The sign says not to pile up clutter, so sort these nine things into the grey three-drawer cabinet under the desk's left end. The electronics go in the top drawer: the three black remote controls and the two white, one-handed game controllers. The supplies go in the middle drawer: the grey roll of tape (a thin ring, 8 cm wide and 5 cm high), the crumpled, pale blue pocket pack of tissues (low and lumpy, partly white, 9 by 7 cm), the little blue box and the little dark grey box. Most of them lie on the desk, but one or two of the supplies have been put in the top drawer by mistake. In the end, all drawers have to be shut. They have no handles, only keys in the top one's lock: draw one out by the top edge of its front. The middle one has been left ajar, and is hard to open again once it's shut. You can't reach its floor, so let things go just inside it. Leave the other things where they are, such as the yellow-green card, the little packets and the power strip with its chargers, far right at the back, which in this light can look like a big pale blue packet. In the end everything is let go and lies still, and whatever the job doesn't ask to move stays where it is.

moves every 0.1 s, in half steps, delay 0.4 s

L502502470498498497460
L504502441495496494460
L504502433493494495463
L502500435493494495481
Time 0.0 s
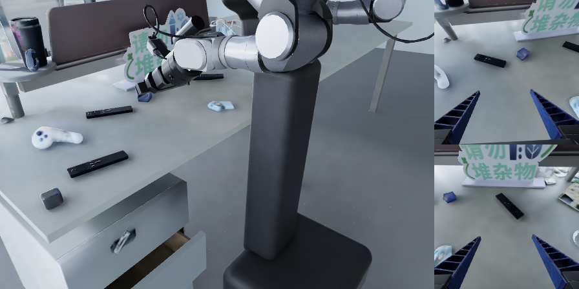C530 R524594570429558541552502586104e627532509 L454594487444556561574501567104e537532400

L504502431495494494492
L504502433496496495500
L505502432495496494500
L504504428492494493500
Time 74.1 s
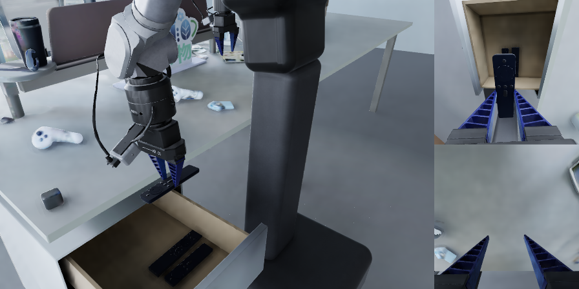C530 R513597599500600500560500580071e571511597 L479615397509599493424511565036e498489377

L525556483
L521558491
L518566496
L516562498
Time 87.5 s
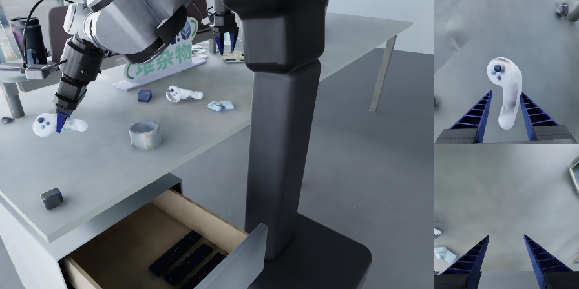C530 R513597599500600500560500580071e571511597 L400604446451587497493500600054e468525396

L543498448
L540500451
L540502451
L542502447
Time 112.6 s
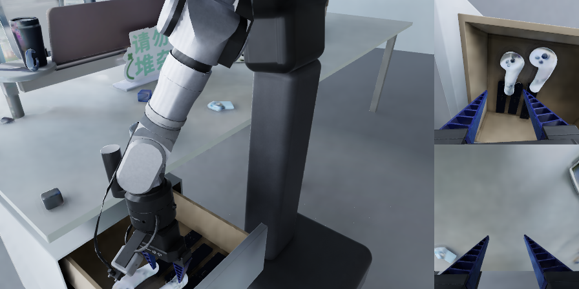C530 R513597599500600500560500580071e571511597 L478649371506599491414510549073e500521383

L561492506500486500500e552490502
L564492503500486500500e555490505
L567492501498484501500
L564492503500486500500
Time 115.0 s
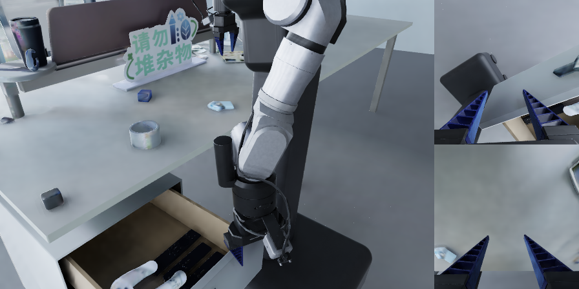C530 R513597599500600500560500580071e571511597 L525653381510599494408507460073e539520393

L434500549506466511500
L431498549504466512500
L430498553510478515500e491512502
L428498554515492519500e479502483
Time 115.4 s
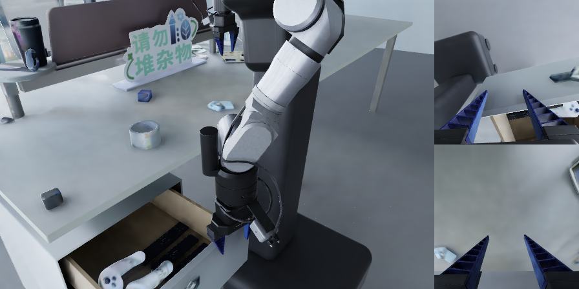C530 R513597599500600500560500580071e571511597 L512653392503600499424502435073e542524398

L440498547514500517500
L443500547514500517500
L441500549514500517500
L445500546512500516500e473506485
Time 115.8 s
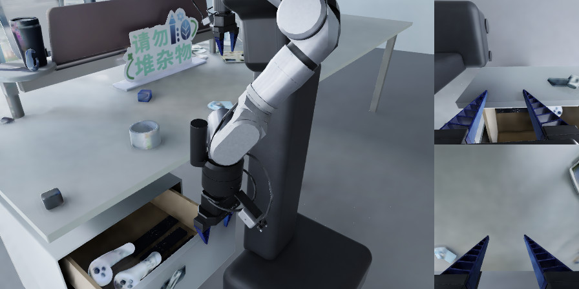C530 R513597599500600500560500580071e571511597 L500653401494600505436500423073e543528400

L441498549516500520500e463502476
L440498550519502524500
L460500534512500516500
L460502534511500511500
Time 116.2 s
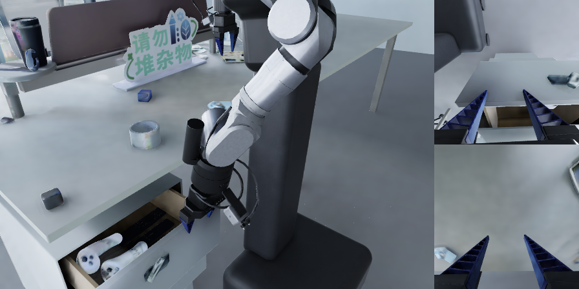C530 R513597599500600500560500580071e571511597 L489653410483598514436500423073e539528398

L457502536510500510500
L456500535507500509500e490522510
L459498535506500508500e497520512
L465498527504500505500
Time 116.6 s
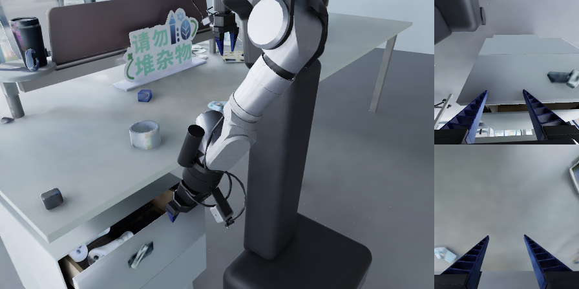C530 R513597599500600500560500580071e571511597 L480653418471593524436500423073e532530394

L472498522
L475498520502500503500
L476496519
L481496515
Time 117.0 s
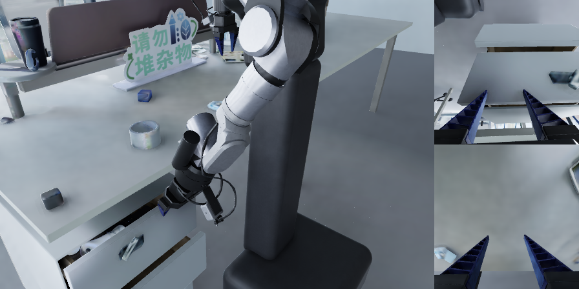C530 R513597599500600500560500580071e571511597 L473653424467590527436500423073e529532395

L484498512
L484498512502500503500
L483498514
L484498512
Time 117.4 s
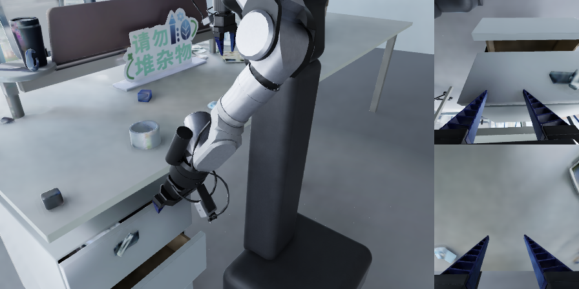C530 R513597599500600500560500580071e571511597 L470653427467590528436500423073e528534396

L488498507
L491496505
L492496506
L492496506
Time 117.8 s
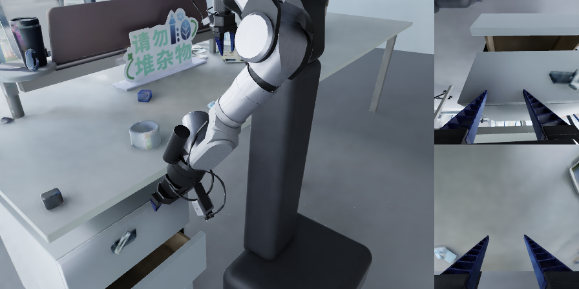C530 R513597599500600500560500580071e571511597 L468653428466590529436500423073e528535396

L492496506
L492496506
L494498505
L494498505
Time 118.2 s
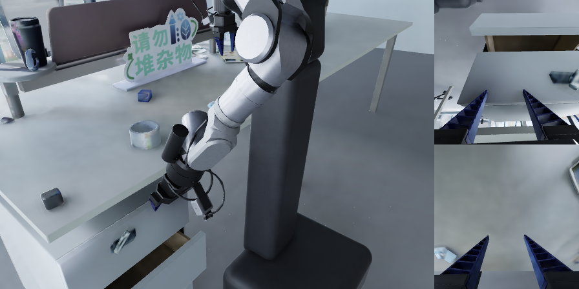C530 R513597599500600500560500580071e571511597 L468653428466590528436500423073e528535397

L494496505
L494496505
L494498505
L494498505
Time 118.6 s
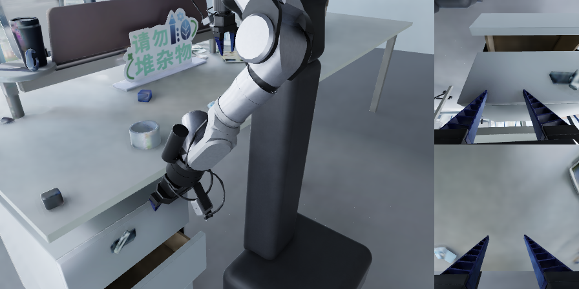C530 R513597599500600500560500580071e571511597 L468653428466590528436500423073e528535397

L494498505
L494498505
L500526497492500496460
L508554491483498491460
L514558492484496490460
L518560484483496488460
L521568478478498485470
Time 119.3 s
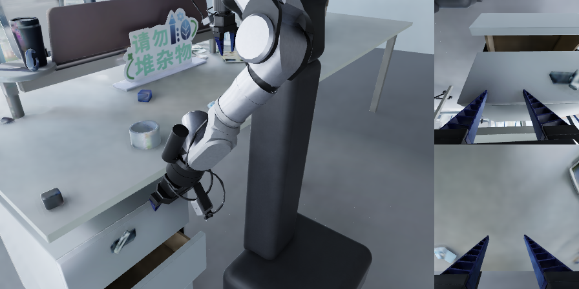C530 R513597599500600500560500580071e571511597 L467655428467591526435499424061e529538399

L519560485482498486488
L516560488483496488500e468532530
L516568485480496488500e455534533
L513550494488502491500
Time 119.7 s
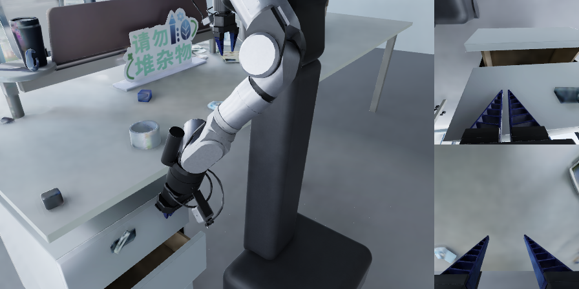C530 R513597599500600500560500580071e571511597 L470666426473595515436494424006e529545408

L507552499496500495500
L505566496
L503562500
L531542475493500491500
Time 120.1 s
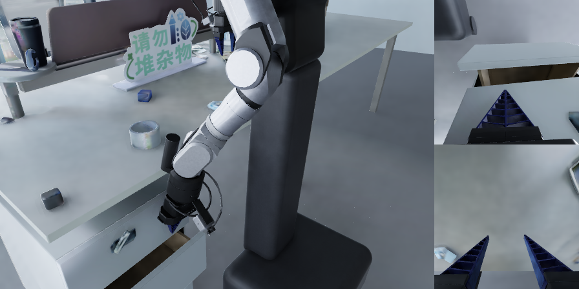C530 R513597599500600500560500580071e571511597 L471678424480598503436489424000e522553416

L552530456489500486500
L543518461491500489500
L543508461493500491500
L560504447489498486500
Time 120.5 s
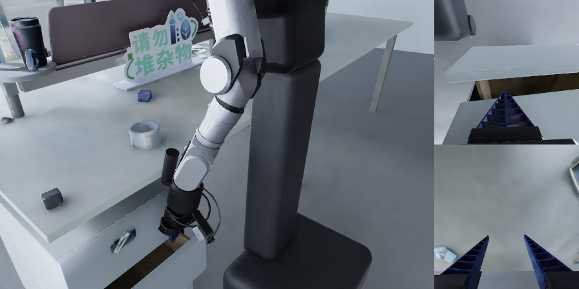C530 R513597599500600500560500580071e571511597 L472690424482598501437489423000e510558422

L568504441488498484500
L574502439488496484500
L569502446489498486500
L561502452489496486500
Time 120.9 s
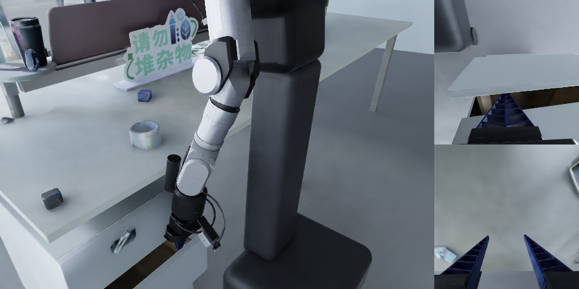C530 R513597599500600500560500580071e571511597 L478692419488599496436489424000e508558423

L544500465493498491500
L541500471494498492500
L537500473494498492500
L539500472494498492500
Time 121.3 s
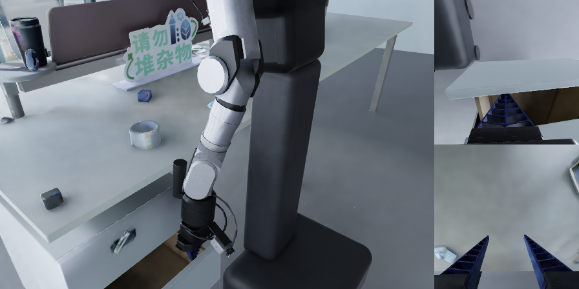C530 R513597599500600500560500580071e571511597 L489692409496599489436489424000e510558422

L537500473494498492500e494498492
L533500477495498494500e493498491
L528500478497504492500
L525500480495500494500
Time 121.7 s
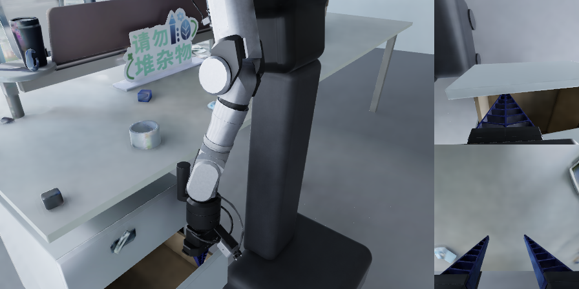C530 R513597599500600500560500580071e571511597 L494692405499599486436489424000e510558422

L522498480495500494500
L523498484496498495500
L524498481496500495500
L524498481496500495500
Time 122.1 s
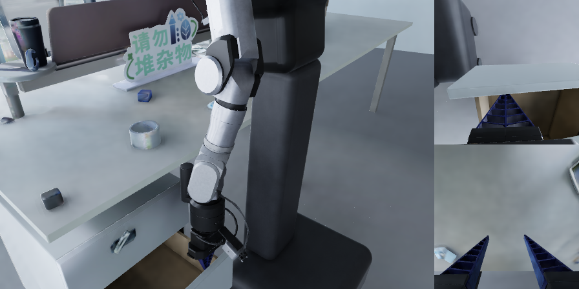C530 R513597599500600500560500580071e571511597 L497693403502599484436489424000e509558421

L520500484
L517500486
L514498489
L513498490
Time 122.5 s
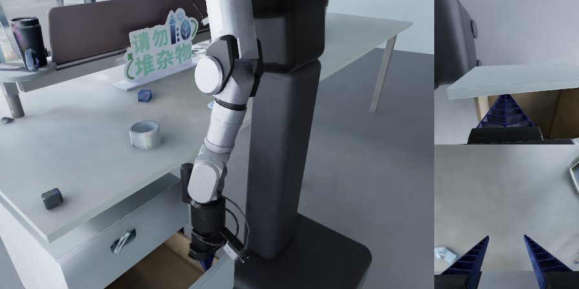C530 R513597599500600500560500580071e571511597 L498693402503599483436489424000e509558421

L513498490
L511498491
L509498493
L505500496
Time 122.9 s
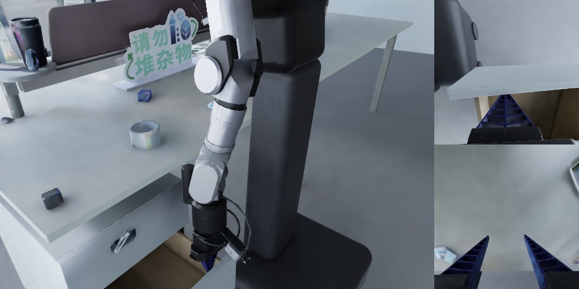C530 R513597599500600500560500580071e571511597 L499693402504598483436489424000e509558421

hold
hold
hold
hold
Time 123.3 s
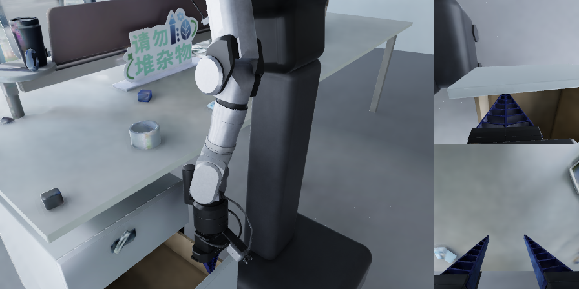C530 R513597599500600500560500580071e571511597 L501692400505598482436489424000e509558421

L497454500500500500540
L494408499500500500540
L484376490500498503536e614414405
L477364487500498503516e588410415
L461368490501502504505e557416427
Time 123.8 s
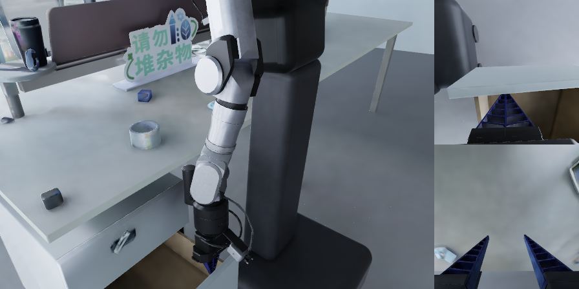C530 R513597599500600500560500580071e571511597 L501692400505598482436490424005e511556419

L460384491
L460392488
L463392486
L463392486
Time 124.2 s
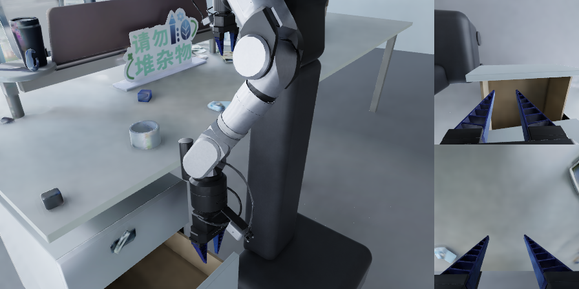C530 R513597599500600500560500580071e571511597 L500670398507598481436490423044e528543404

L462394484
L460394485505500503500
L463392486508500504500e509426473
L459394489507502505500e505432478
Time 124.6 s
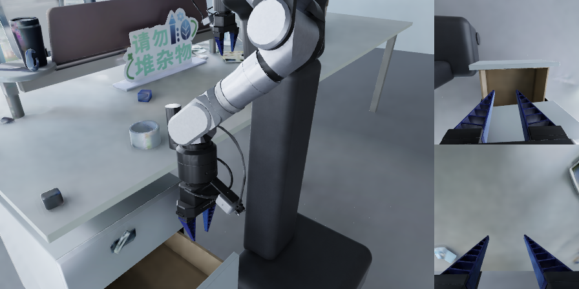C530 R513597599500600500560500580071e571511597 L493648395506598482436490424045e533528394

L452398500507502505500
L440420524507502505500
L435442541505502503500
L436464555508502504500
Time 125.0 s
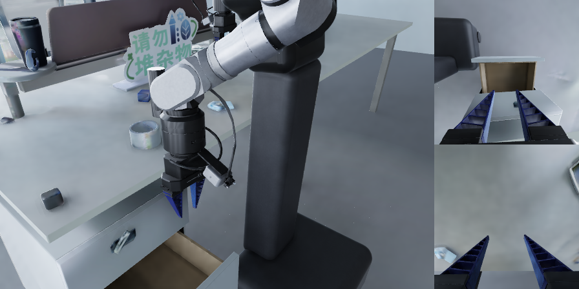C530 R513597599500600500560500580071e571511597 L486624392505599486437492423045e532513386

L439476555508502504500
L451484548505502503500
L453486550505502503500e466534499
L452484556505500503500e462538500
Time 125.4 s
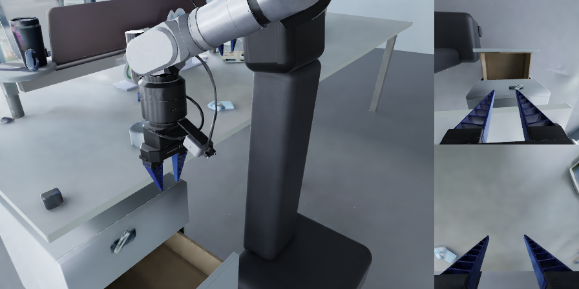C530 R513597599500600500560500580071e571511597 L475611398503599490437495423045e528508383

L452486553505500503500
L458486553507502502500
L460486562507502502500
L465486558505502503500
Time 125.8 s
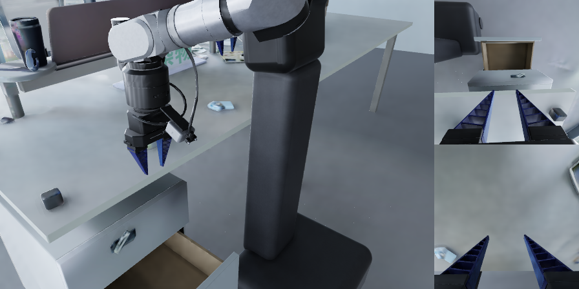C530 R513597599500600500560500580071e571511597 L467608406503600493437496423045e521512382

L473488562505502503500
L476488567507500502500
L478488563507502502500
L485490565
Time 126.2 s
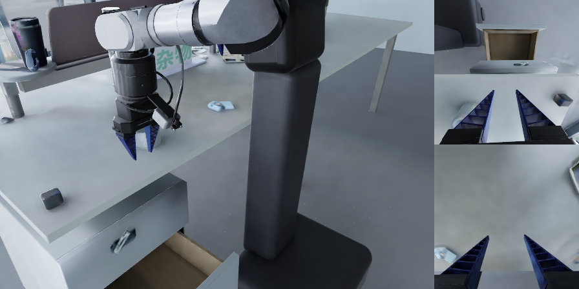C530 R513597599500600500560500580071e571511597 L458605419501600497437498423045e511518382

L491490573e452540523
L492490567
L498492568
L503492572
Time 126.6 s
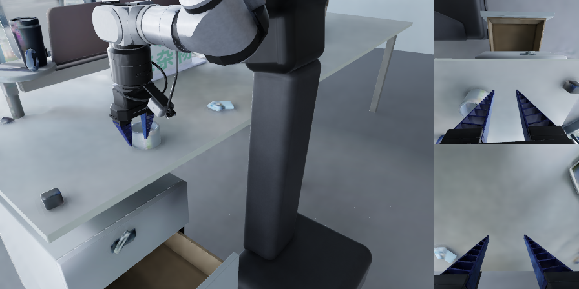C530 R513597599500600500560500580071e571511597 L455604430501600500437500422045e503524384

L503492569e442514520
L505494568e436510522
L508494565
L507494563
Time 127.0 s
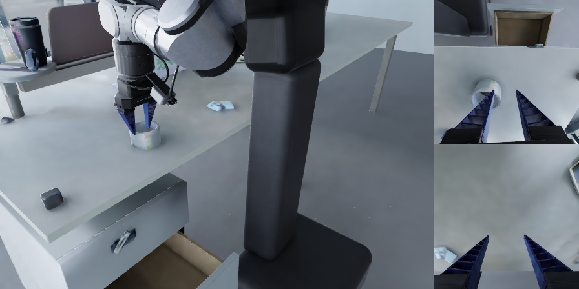C530 R513597599500600500560500580071e571511597 L455602442501600500437500422045e495530388

L504496540e454496516
L503496533e452484510
L503496530
L504496535
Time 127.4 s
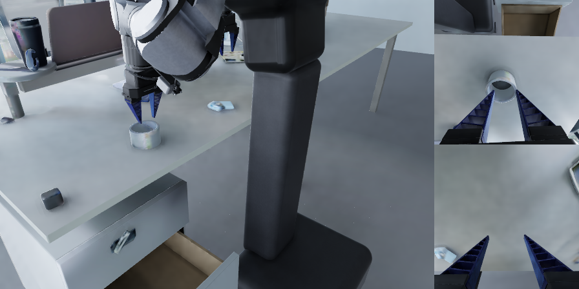C530 R513597599500600500560500580071e571511597 L457601454500600499437500422045e485533393

L502496529e464492516
L503498523e462484510
L500498516
L502498516
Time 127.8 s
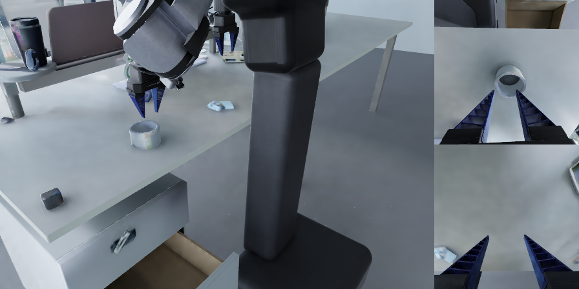C530 R513597599500600500560500580071e571511597 L458601461500600500436500423045e476533397

L501498514
L502498516e477492510
L500498516e475490510
L499498511
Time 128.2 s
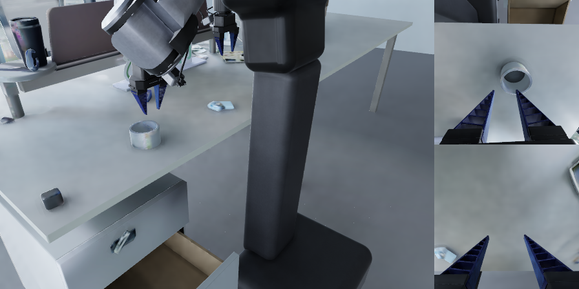C530 R513597599500600500560500580071e571511597 L458600465500600500436500423045e472532399

L499500506
hold
hold
hold
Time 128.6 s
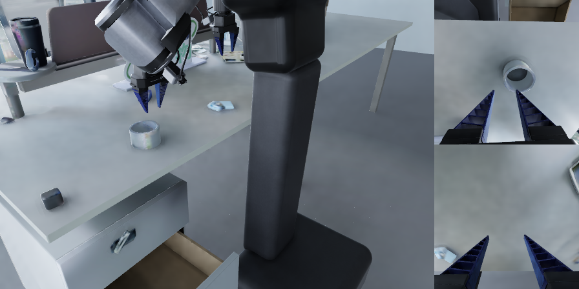C530 R513597599500600500560500580071e571511597 L458600467500600500436500423045e469532401

hold
L501526502
L501546502
L504550499
L503528500
L503522498
L501524502
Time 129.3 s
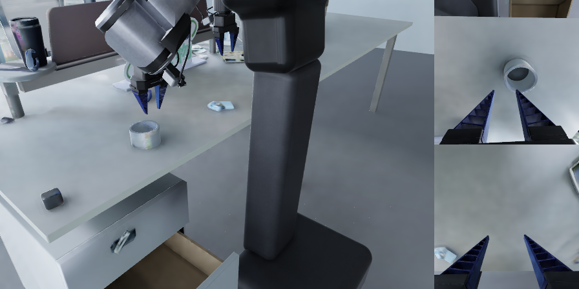C530 R513597599500600500560500580071e571511597 L458605468499600501436500423045e469533401

L503526500
L503520500
L500516500
L502514499
